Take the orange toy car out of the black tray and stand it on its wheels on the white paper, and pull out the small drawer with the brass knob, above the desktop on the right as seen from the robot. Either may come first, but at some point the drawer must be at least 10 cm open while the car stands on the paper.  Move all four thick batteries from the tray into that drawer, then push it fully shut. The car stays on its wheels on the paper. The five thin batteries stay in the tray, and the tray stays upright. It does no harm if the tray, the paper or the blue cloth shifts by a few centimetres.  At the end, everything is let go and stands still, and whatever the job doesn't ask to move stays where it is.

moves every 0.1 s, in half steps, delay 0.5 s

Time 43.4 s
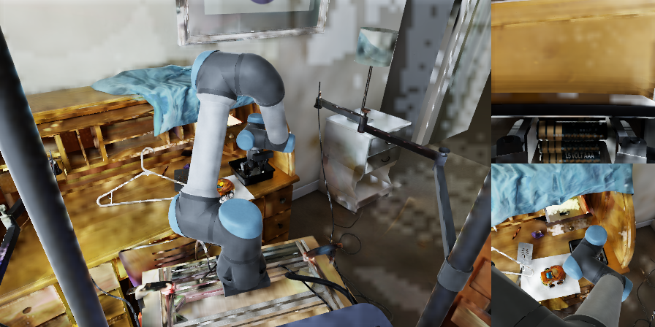C531 R511702550498600498412497452046

R487382516507500504490
R474356527513498507490
R457344540518496510490
R445340548524496511490
R437338554526494512490
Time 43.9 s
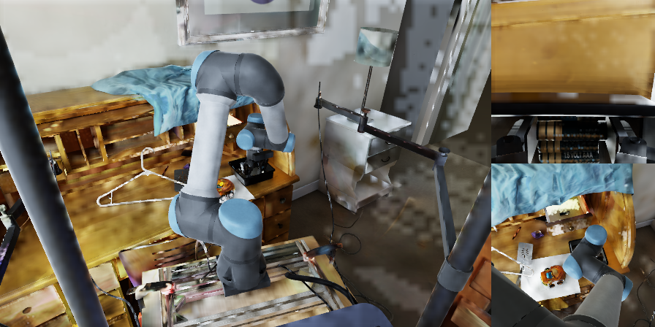C531 R511700550498600498412497452046

R450376543521496508490
R448374544523496509490
R445372546522496511490
R438360550524496511490
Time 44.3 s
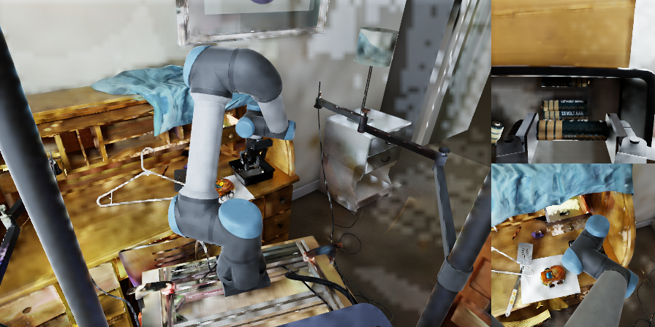C531 R508684553495600502413496451046

R433350555526494514490
R428344559526494514490
R422348567528494514490
R440382553520496510490
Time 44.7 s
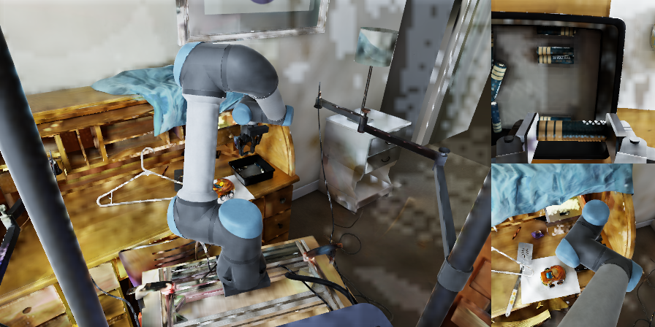C531 R502670558491599510414497449046

R436386560522496511490
R431390567522496511490
R422386580522496511490
R435408564519496508490
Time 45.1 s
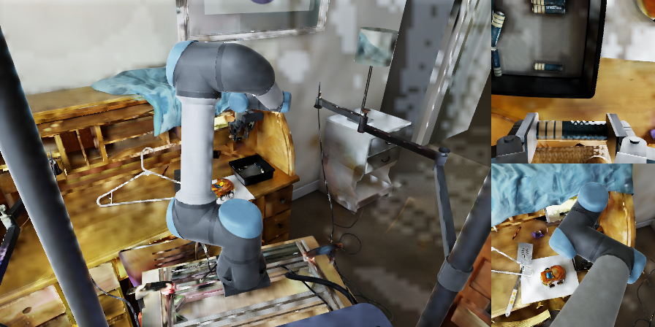C531 R493651565485597521415498447046

R453436547513498505490
R472462527507498504490
R487482516
R494490509
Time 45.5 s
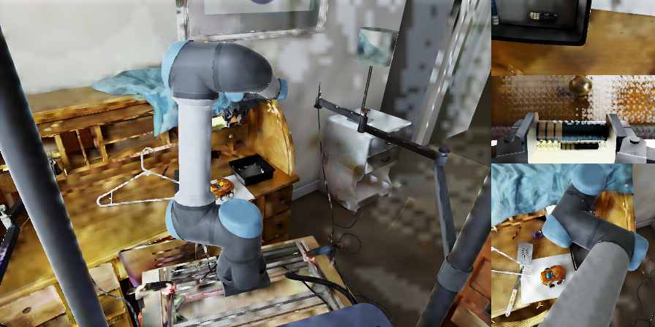C531 R485638573480594529416499445046

R497496505
hold
hold
hold
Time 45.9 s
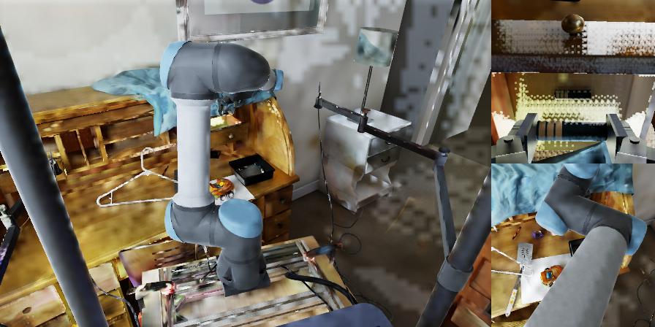C531 R480631578478592533417500444046

hold
hold
R500512502
R497524505
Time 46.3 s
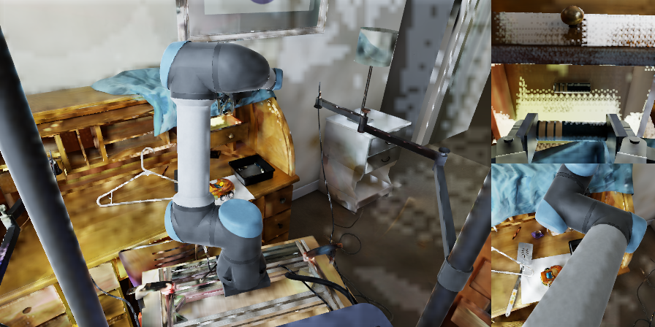C531 R479630578477591533417500444046

R494534509
R492542511
R491546512
R491548512
R491546512
R492546511
R489546512
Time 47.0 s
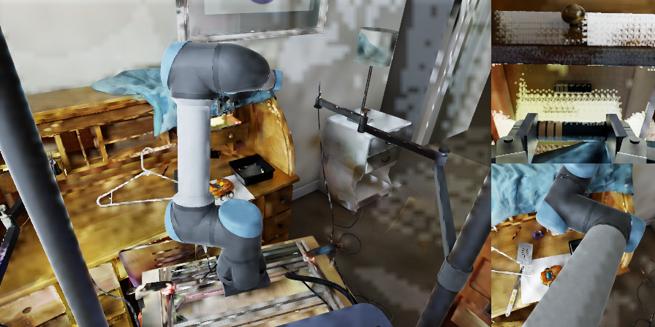C531 R479632580477591534417500444046

R489548512
R489550512
R489550512
R489550512
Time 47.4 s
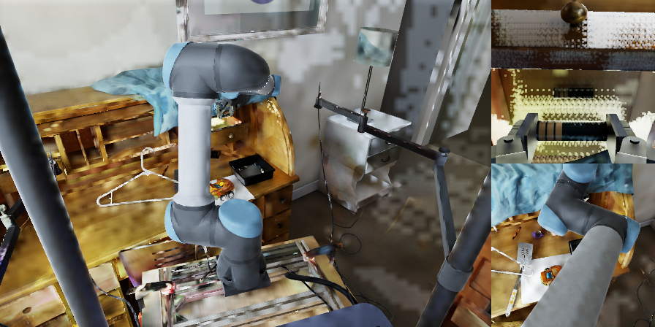C531 R478637581477591534417500444046

R492546511
R492546511
R492546511
R490548510
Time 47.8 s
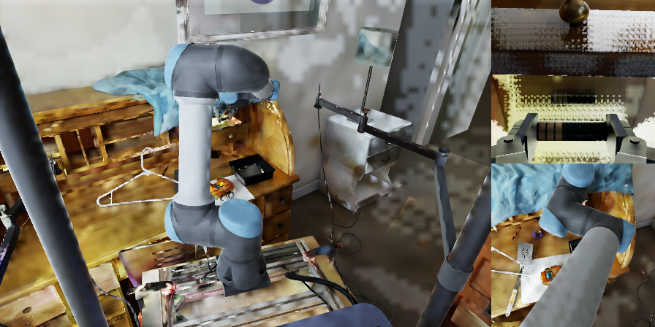C531 R476642583477591534417500444046

R489550512
R489550512
R489550512
R490546510
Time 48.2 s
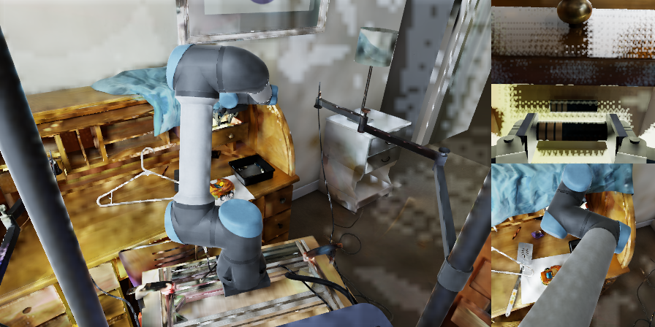C531 R475648585477591534417500444046

R490546510
R490546510
R492538507
R495528503500500500514
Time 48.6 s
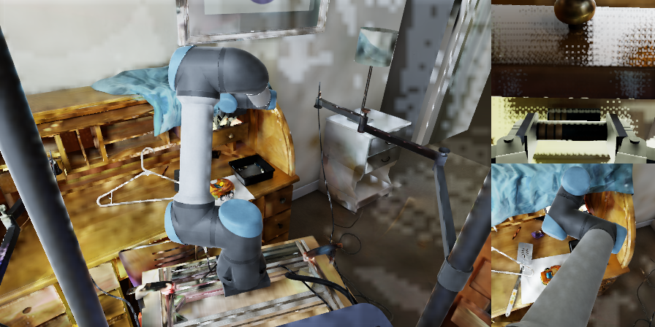C531 R474653587477591534417500444046

R498518502500500500510
R498510498500500500510
R500508498498500500510
R498506498498500500505
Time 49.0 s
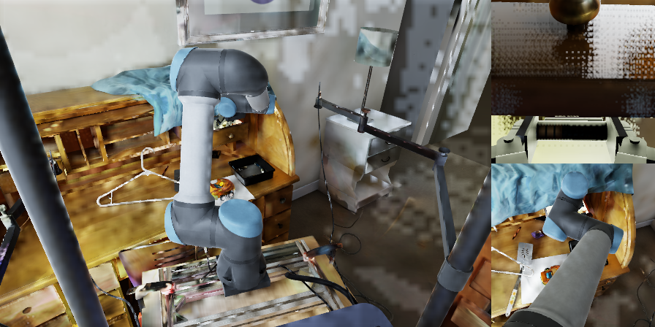C531 R473658588477591534417500444046

R500504498
R500504498
hold
hold
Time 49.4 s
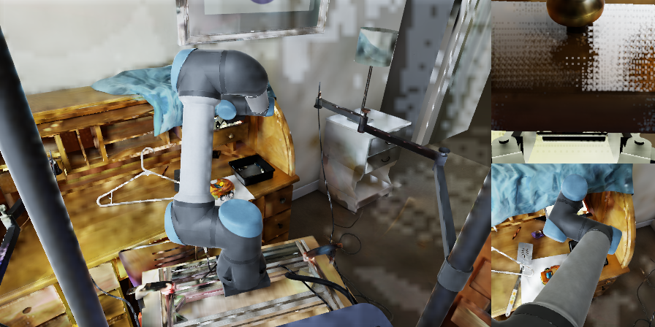C531 R473660589477591534417500444056

hold
hold
hold
R506462489
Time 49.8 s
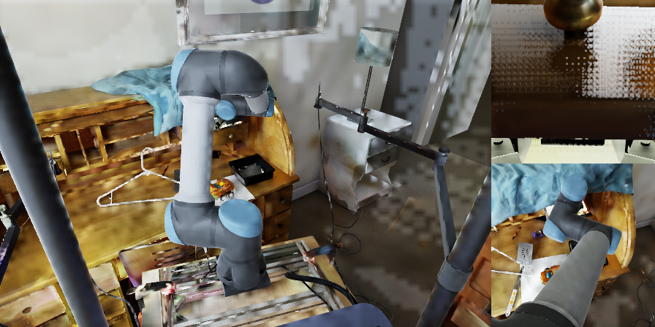C531 R472660588477591533417500444056

R515424477
R526384463
R535354452502498498500
R549348431501490494500
R561352413500482490500
R550388427500482492500
R559396414498478489500
R563402405497474487500
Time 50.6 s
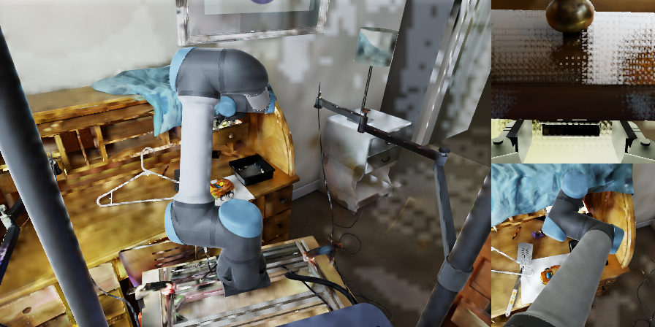C531 R474653585477592532417499444056

R551424421496478489500
R539444443498484491500
R524466464499490496500
R512480480
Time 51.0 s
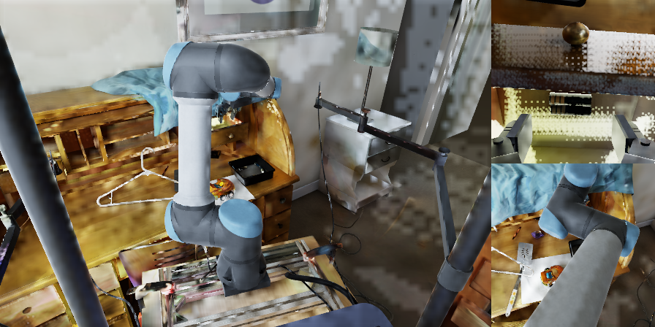C531 R481637576478593530421501439056

R506488489
R503492495
R503494496
R500496500
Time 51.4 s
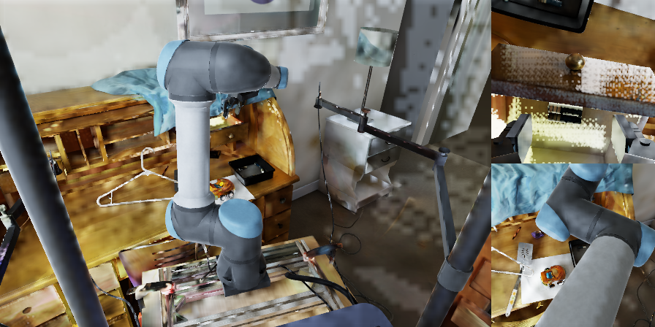C531 R486629568480594527427504432056

hold
hold
hold
hold
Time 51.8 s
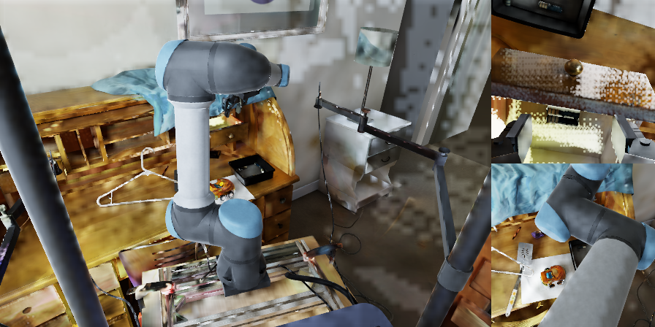C531 R487628567480594527427504431056

R504506503500498498500
R511522506499492494500
R526548512499482487500
R541578517498472481500
R559610521496460472500
R573638522494448468500
R585660522491438463500
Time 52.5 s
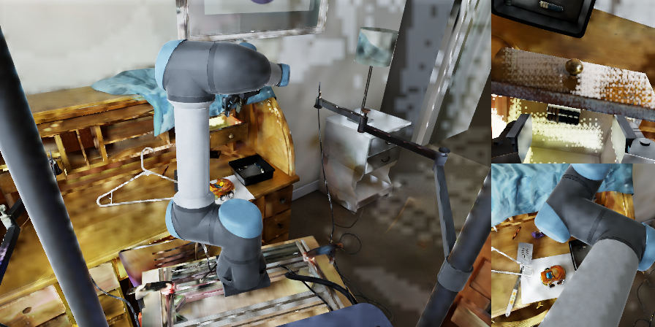C531 R487627567480594527428504431056

R592678517488432461500
R598688510486426460500
R598692502482424459500
R595690495480424461500
